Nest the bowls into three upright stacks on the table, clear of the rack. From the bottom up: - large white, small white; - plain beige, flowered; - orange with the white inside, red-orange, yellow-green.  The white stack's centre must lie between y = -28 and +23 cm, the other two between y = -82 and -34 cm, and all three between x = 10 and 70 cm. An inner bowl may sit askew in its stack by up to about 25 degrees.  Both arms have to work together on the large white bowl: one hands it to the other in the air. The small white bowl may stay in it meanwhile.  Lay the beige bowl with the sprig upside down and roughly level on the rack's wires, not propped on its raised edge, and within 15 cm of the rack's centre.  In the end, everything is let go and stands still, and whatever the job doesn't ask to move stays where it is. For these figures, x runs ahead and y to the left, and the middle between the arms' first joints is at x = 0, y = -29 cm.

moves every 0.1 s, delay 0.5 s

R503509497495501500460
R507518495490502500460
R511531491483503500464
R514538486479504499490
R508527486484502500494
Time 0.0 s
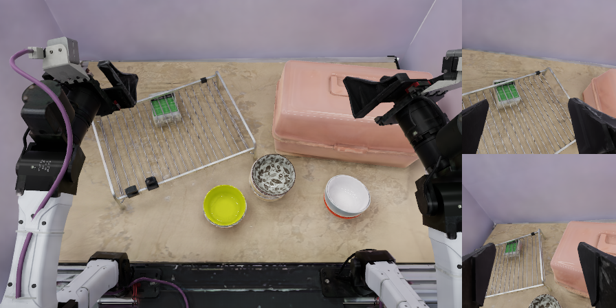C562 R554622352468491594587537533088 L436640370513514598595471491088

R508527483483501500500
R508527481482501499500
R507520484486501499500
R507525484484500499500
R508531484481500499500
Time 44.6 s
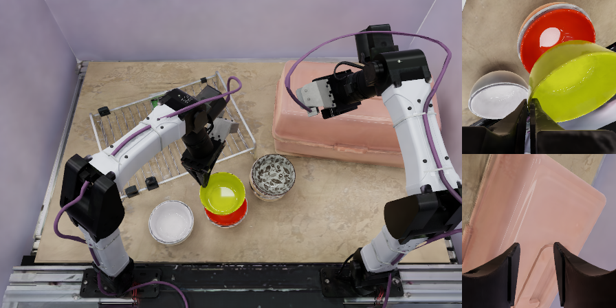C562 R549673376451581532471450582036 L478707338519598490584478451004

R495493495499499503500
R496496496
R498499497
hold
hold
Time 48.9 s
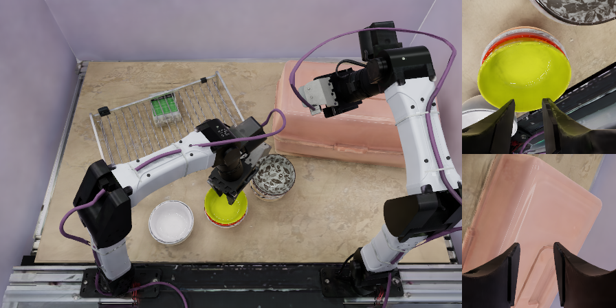C562 R548671375447580530470450581036 L494714331512599508576496435031

L530483510522501501500
L535481507524502501500
L535480507525502501500
L529480510523501500500
L528483509522502501500
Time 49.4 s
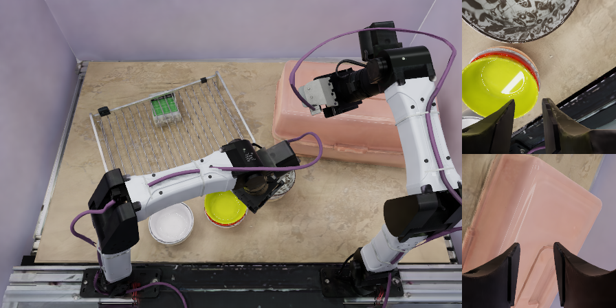C562 R548671375447580530470450581036 L506711327512596527569511429031

L523485511520501501500
L525484515520501500500
L520485514518501500500
L513488516515500500500
L509488519512499498500
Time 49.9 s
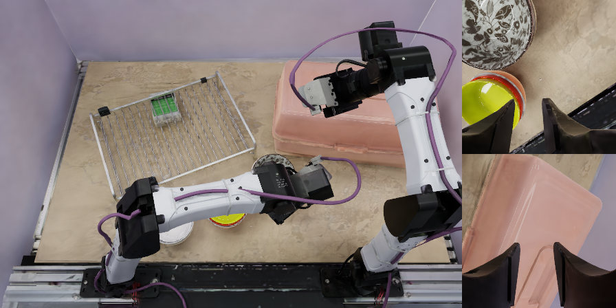C562 R548671375447580530470450581036 L520710324512589545562528427031

L507489521510499497500
L507490521509499497500
L505493521508499498500
L503496520507498499500
L502498521507498500500
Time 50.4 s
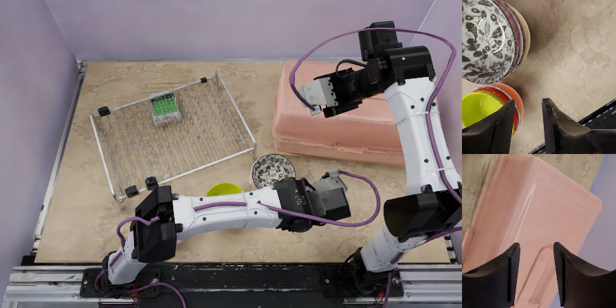C562 R548671375448580530470450581036 L526712324511583555559539429031

L500497520507498500500
L498496519507498500500
L497494517506498500500
L497492517506498500500
L497491517506497500500
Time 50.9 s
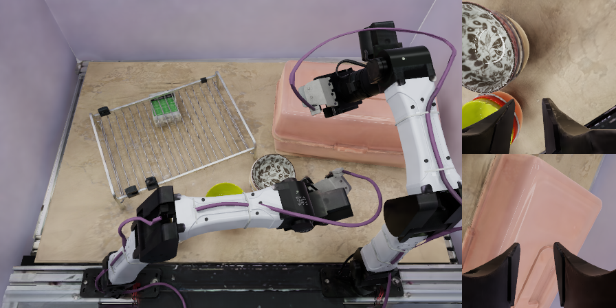C562 R548671375448580530470450581036 L529712325514581557559539429031

L497491516506497500500
L497491514506497500500
L499492510505498500500
L501494505503500499500
L502495502
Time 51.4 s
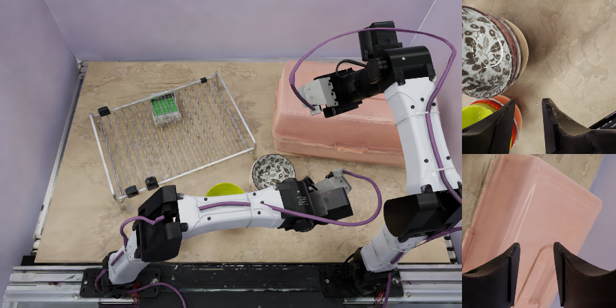C562 R548671375448580530470450581036 L530713326514581557559540429031

L503496501
L502497500
L501497499
L501497499
L501497499
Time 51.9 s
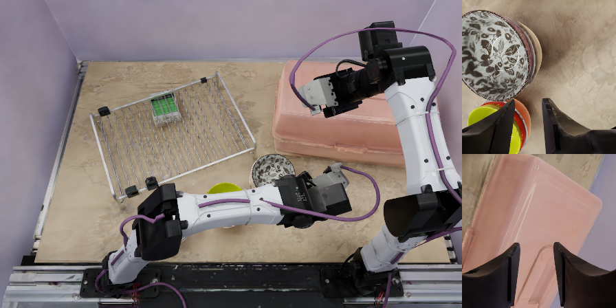C562 R548671375448580530470450581036 L528712330512578562560544433031

L501497499
L501497499
L501497499
L501497499
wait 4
L504504506500500497500
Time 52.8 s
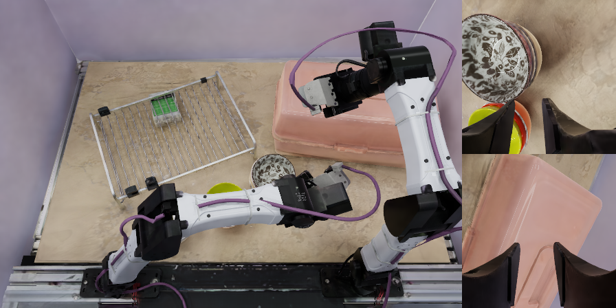C562 R548671375448580530470450581036 L529712330513577562560544433031

L509509514501500494500
L511515518501500494500
L509521520500500495500
L507522515
L507524511
L505524505498502501500
L503525503498502502500
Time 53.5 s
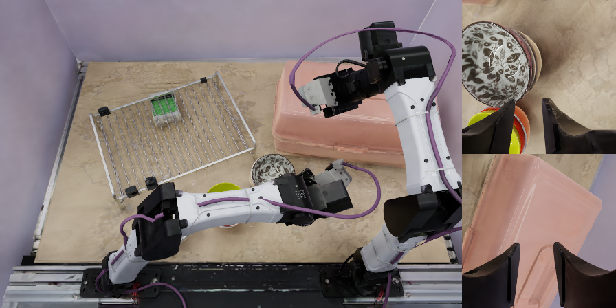C562 R548671375448580530470450581036 L531711332515576563562542434031

L500526500497502504500
L499527499497502505500
L498526498497502505500
L498526497497502505500
L498526497497501505500
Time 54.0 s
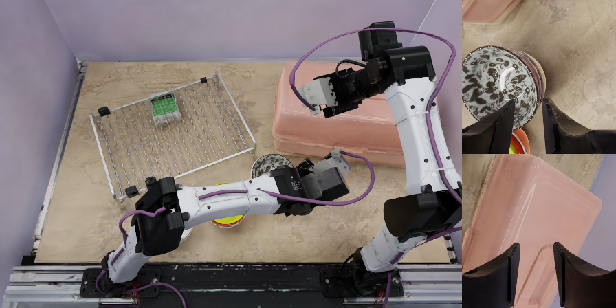C562 R548671375448580530470450581036 L534712339520574565565539435031

L497526497497501505500
L497523497497501504500
L497516498498501503500
L500504500499500500468
L502497501500500499468
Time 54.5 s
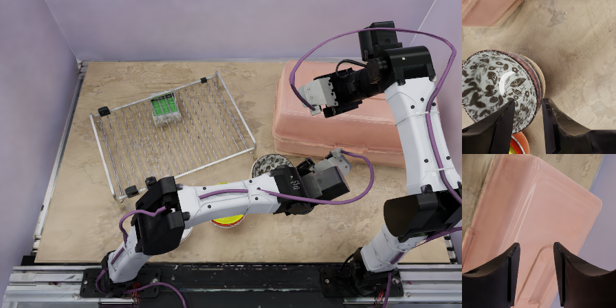C562 R548671375448580530470450581036 L534713339521573565565539435031

L502496501501500499480
L502497500
L503497498
L503497498
L502483499
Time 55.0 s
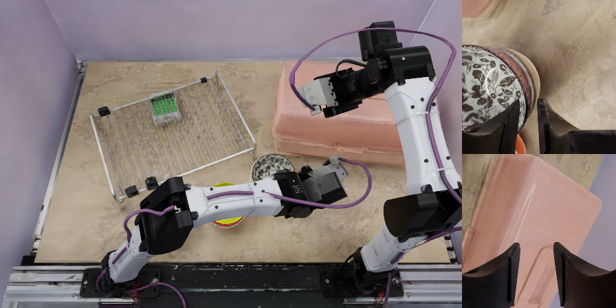C562 R548671375448580530470450581036 L533720338518576562562540433012

L502470500
L501456500
L500447500
R492506493499497499500 L491450490
R485512486498495497500 L483458478501499503496
R482514483498494497500 L478468473500499505496
R476514478499493496500 L475470464501499504496
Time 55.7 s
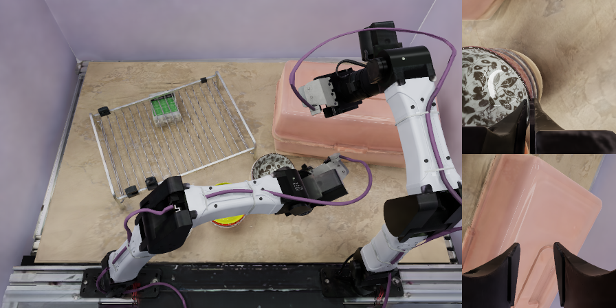C562 R548671375448580530470450581036 L533717339518576562562540433004

R475512477501493496500 L474463462503499500496
R472515475501492495500 L471458461504498498496
R480509483501495496500 L473461473505497498496
R480512486500495496500 L470467475506496499496
R480515487499495496500 L468477476506495500496
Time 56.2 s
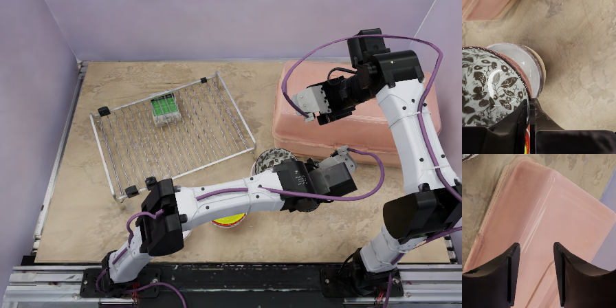C562 R544677371448583523465456583036 L533706334518578560561539431004

R474523482498493494500 L464482471506495501496
R478518484498494495500 L469481474506496500496
R479518489497493494500 L470480473506496499496
R479519494496493494500 L468483474506496498496
R474526494493491492500 L464487472506496499496
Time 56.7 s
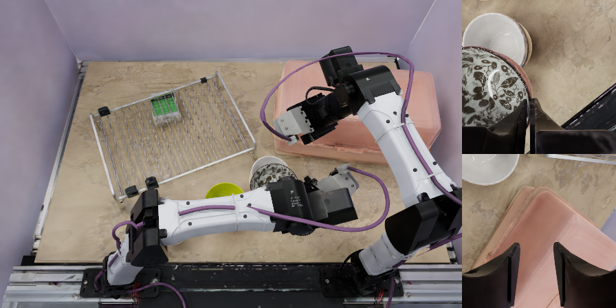C562 R535684364451586515454460579036 L529698320520578559561537430004

R473527498490489491500 L464490470506496500496
R477520503490489491500 L468490474506496499496
R487507505493492493500 L474490487506495499496
R491505503493492493500 L478489499507496499496
R493506499492492493500 L482486507507496499496
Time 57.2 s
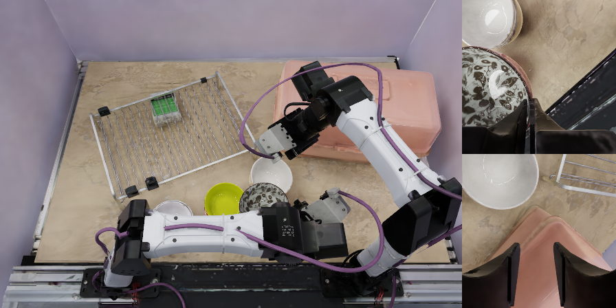C562 R526692358456590505443468575036 L522698307519579559561537430004

R494505497492492494500 L484484510507497499496
R495510494494494495500 L486483509507498499496
R498509490495496496500 L486483509507498500496
R498507490497497498500 L486484509507498500496
R498509491497497498500 L488485509507498500496
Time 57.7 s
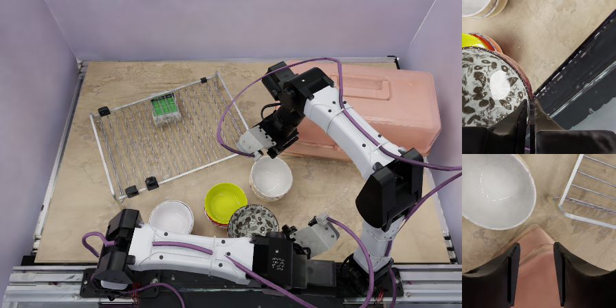C562 R518700361464593492433480572036 L516700296519579558561537430004

R498512492497498498500 L491489506505499500496
R497511493498498498500 L495496504504500501496
R496512494 L498501501
R497509494 L500504500
R498506495 L502503499
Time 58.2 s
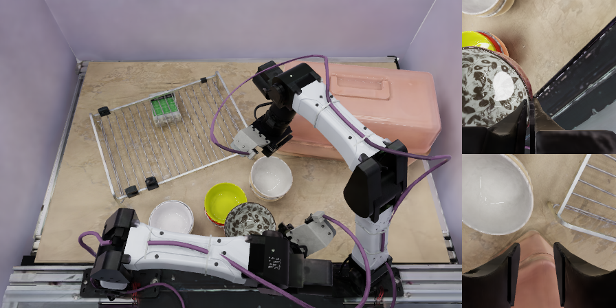C562 R516703361468594486430486570036 L515698297518577560563538432004

R499503496 L502503499
R499502496 L502503499
R500501495 L502503499
R500501495 L502503499
R500501495 L502503499
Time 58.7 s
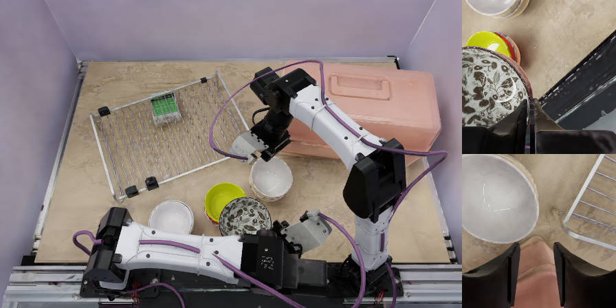C562 R515706360469594484429488569036 L512695298518575564564541434004

R501501496 L502503499
R502501498 L502503499
R502501499 L502502499
L502502500
L502502499
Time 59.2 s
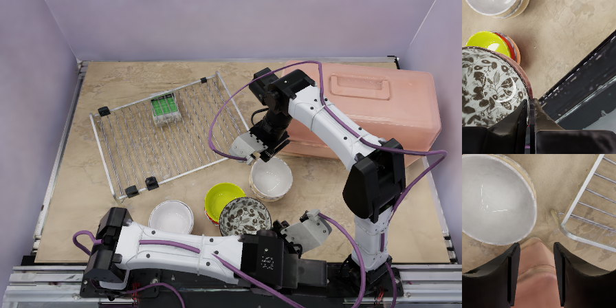C562 R514707360469594485428487568036 L512695298518575564564541434004

L502502499
hold
hold
hold
hold
hold
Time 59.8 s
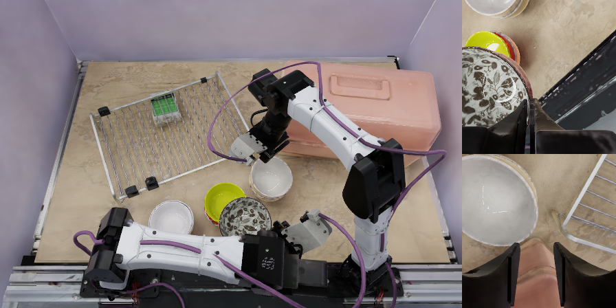C562 R514707360469594484428488568036 L512696298518575564563541435004

hold
R494510498502500500500
R489522495503500499500
R485530494504500499500
R481528497505500501500
R482518505507501504500
R485512508507501505500
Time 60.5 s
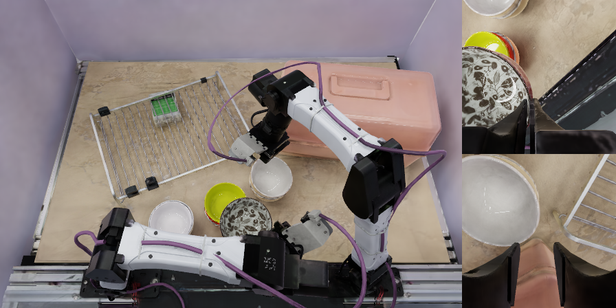C562 R515707359470594484428489568036 L513696298518575564563541435004

R487506509506501504500
R489502507505500504500
R490499506505500503500
R492499504504500503500
R494498503503500502500
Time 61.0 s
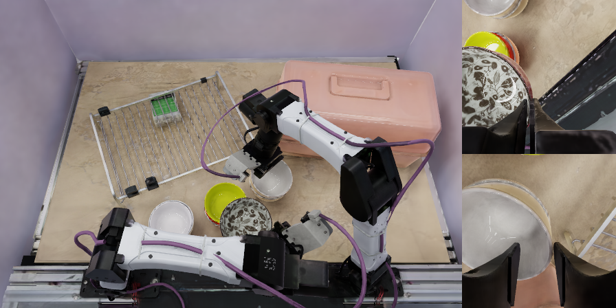C562 R512720355474595481427493568036 L513696298518575564563541434004

R494497503503500502500
R494496503503500502464
R494496503503500502464
R495496503503500502477
R498497502502499502495
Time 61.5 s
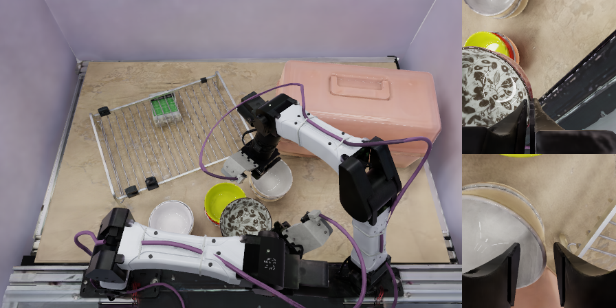C562 R511722356473595484428491568036 L513696298518575564563541434004

R498497502501499502495
R498497502501499502495
R498484502
R498470502
R498455502
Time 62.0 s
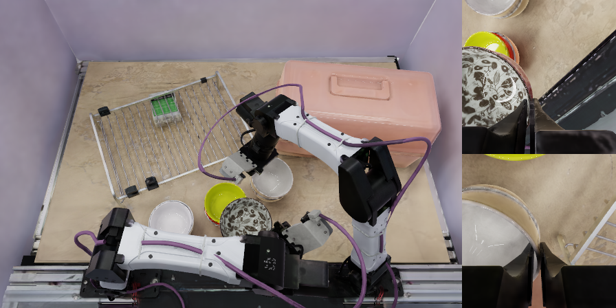C562 R510722356472595485428490569006 L513696298518575564563541434004

R498443502
R501456499
R505466494494504502495
R508475491489508503495
R508475493486513507495
R505476496484517510495
R505480497481520512495
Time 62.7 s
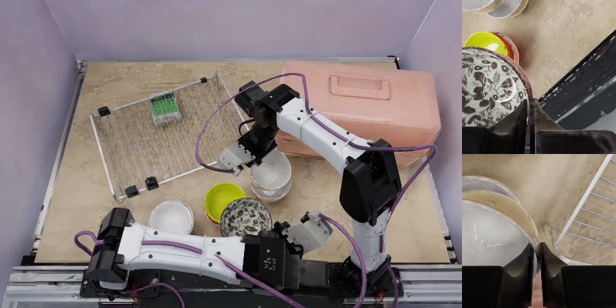C562 R507711359469594489428484568006 L513696298518575564563541434004

R503481496479521513495
R500480497478520515495
R499480497478520516495
R499481498477520516495
R498481498477520516495
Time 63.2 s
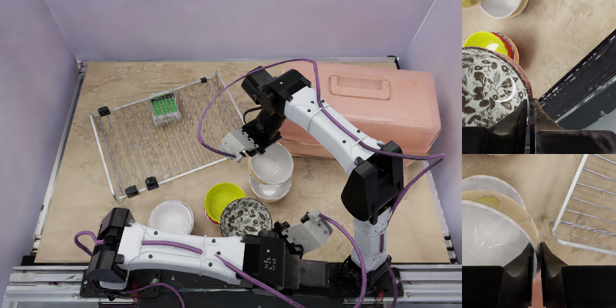C562 R509703359463592486436485576006 L513696298518575564563541434004

R498479498476519517495
R497478499476519518495
R497477500475519518495
R497476500475519519495
R497475501475519519495
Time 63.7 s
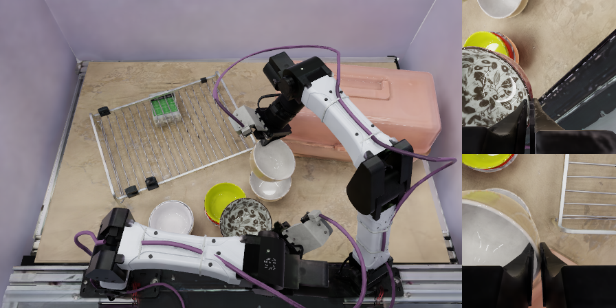C562 R512697360446582482458492590006 L513696298518575564563541434004

R497473502475519520495
R498473503475518520495
R498472503475518521495
R499472504475518521495 L504501512498501500497
R499472504475518521495 L508502523497502500497
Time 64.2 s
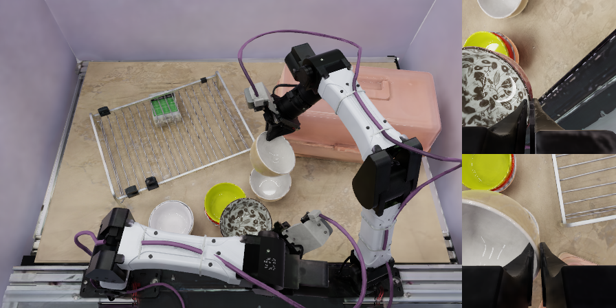C562 R515692363430569481480506598006 L513696298518575564563541434004

R499471503477516521495 L513503536496503500497
R499468502479515520495 L516504546496504501497
R498466501483513519495 L517504544496505501497
R499462501484512519495 L520505542496507501497
R500461501485512520495 L523507541495508500496
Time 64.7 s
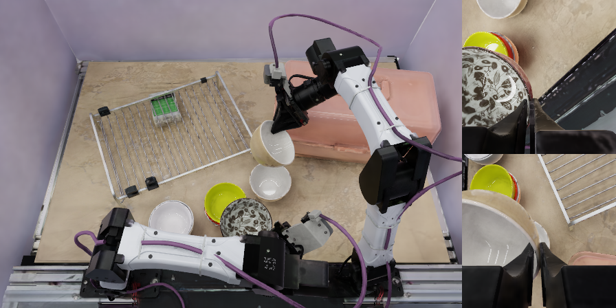C562 R517687366417554486501526596006 L513696298518575563563540433004

R501463502485511520495 L523508540495508500497
R502465502485511519495 L523508543495507500497
R502463504486510519495 L523506544495508500497
R502464504487509518495 L523506541495508500497
R503463504487509519495 L520510538496507499497
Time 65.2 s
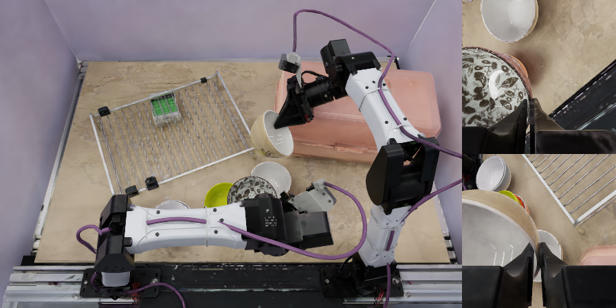C562 R519685369410542494515546588006 L517697313519579559561537430004

R503464504488508518495 L517513532496506499497
R503465503489507517495 L515514527497506499497
R502466502493504515495 L514510520497505498497
R503467502494503514495 L511510514499504497497
R504469501495502513495 L509511509499502497497
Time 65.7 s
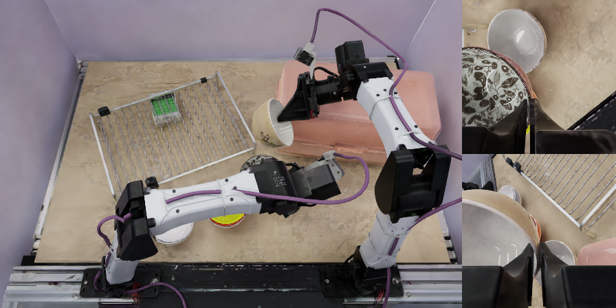C562 R522681372405532504524561576006 L524699329521583552557534425004

R504470500495502512495 L507512507500502497497
R505472500496501511495 L504516507
R504472499497501510495 L502519506
R503474498499499509495 L501514506
R504475498498500509495 L502509506
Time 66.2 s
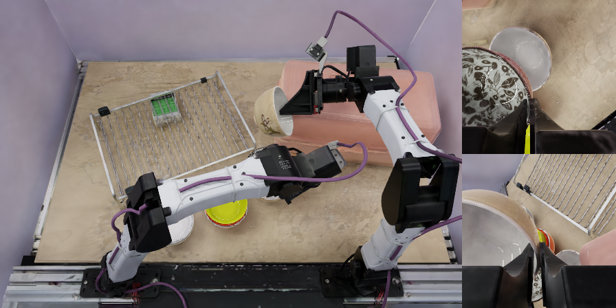C562 R523677374404523514526573563006 L527703335522585548553532421004

R506475499497501509495 L502507506
R506476498497501508495 L501506506
R505477498500500507495 L500507506
R503478496502498506495 L499507506
R502481495503497505495 L499505505
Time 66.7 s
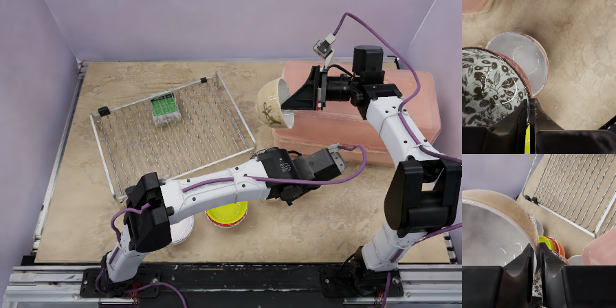C562 R524674376403518519526579555006 L528707336523585548552531420004

R503482495503497504495 L500502504
R503483495504497503495 L501498502
R502485495504497503495 L501498500
R501489497503498502495 L500498499
R500493499 L499498499
